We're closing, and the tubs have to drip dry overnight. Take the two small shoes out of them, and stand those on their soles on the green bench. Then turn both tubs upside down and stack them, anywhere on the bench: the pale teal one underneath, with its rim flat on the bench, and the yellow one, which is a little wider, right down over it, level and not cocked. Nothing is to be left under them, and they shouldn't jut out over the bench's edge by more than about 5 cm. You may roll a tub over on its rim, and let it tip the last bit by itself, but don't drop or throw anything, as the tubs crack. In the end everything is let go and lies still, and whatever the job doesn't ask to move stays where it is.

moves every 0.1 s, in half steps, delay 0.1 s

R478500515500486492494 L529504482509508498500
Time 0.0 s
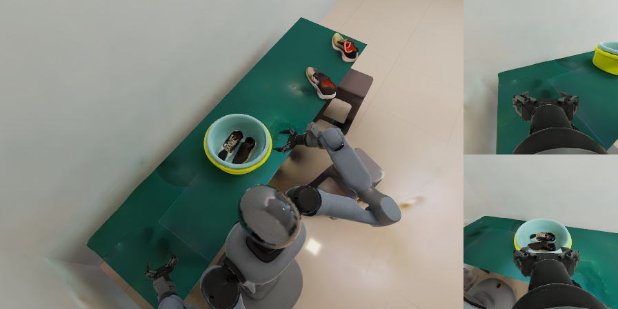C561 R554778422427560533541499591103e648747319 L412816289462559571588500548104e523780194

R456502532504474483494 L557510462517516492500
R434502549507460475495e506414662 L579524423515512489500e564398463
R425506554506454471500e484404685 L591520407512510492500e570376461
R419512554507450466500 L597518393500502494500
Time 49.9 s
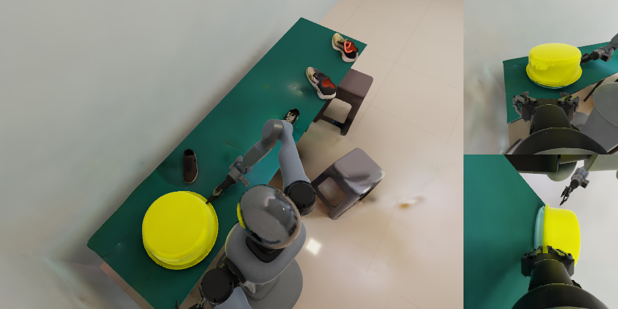C561 R464833354430519432486402487015e554737412 L448816251462559571588500548104e541708186

R506512500
R503506500
R501504501
hold
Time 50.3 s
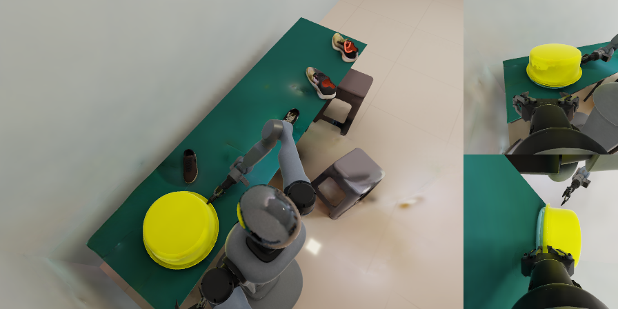C561 R465835354430521432484402486015e554737412 L448816251462559571588500548104e541708186

R500500500501500499528
R501500499500500500528
R515490513499500501523
R528488528500500500507e506478503
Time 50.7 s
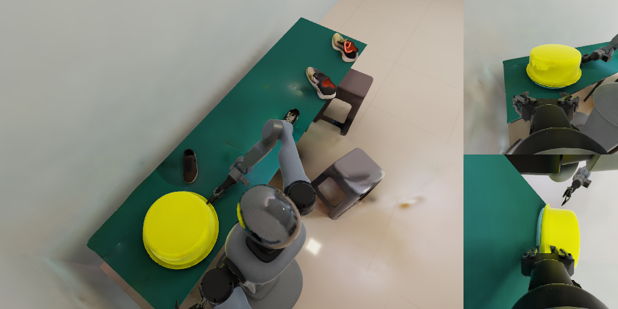C561 R466835355430521432484402486038e555736412 L448816251462559571588500548104e541708186

R539464543e522452507
R540438544
R532432536
R523442522
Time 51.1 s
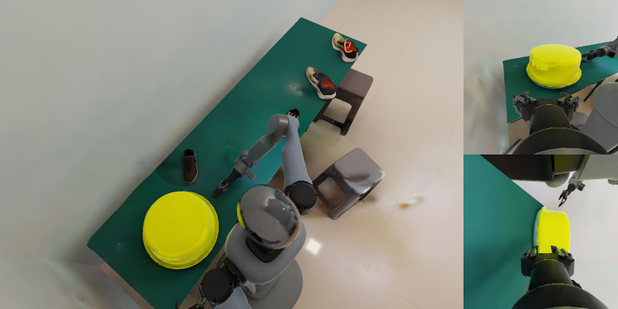C561 R474826364430522432483402486041e561728413 L448816251462559571588500548104e541708186

R511466506
R503486500
R502496496
hold
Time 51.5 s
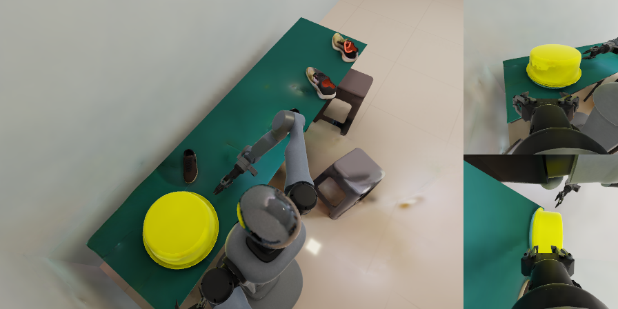C561 R475821365430521432484402486041e565723413 L448816251462559571588500548104e541708186

hold
hold
hold
hold
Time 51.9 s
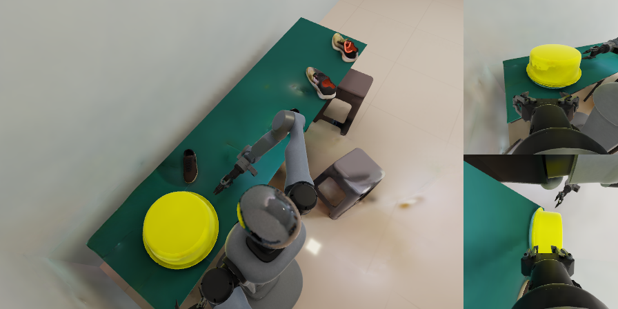C561 R475821364430521432484402486041e565723413 L448816251462559571588500548104e541708186

hold
hold
hold
hold
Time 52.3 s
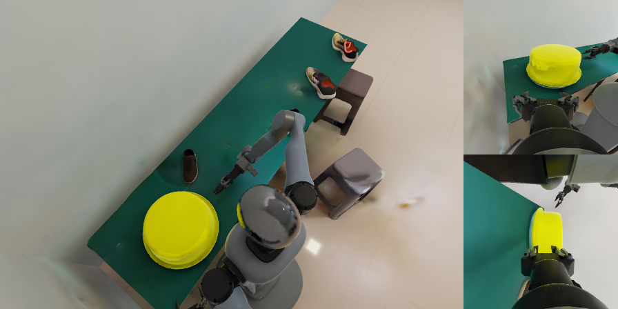C561 R475821364430521432484402486041e565723413 L448816251462559571588500548104e541708186

hold
hold
hold
hold
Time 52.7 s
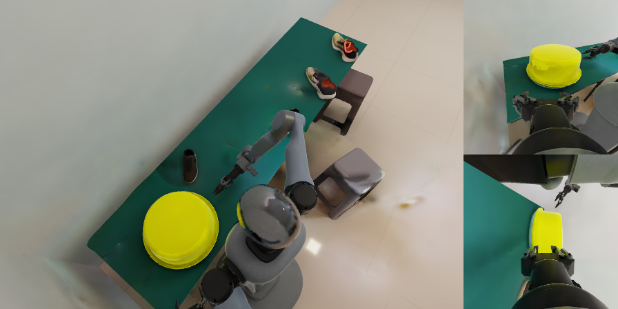C561 R475821364430521432484402486041e565723413 L448816251462559571588500548104e541708186

done
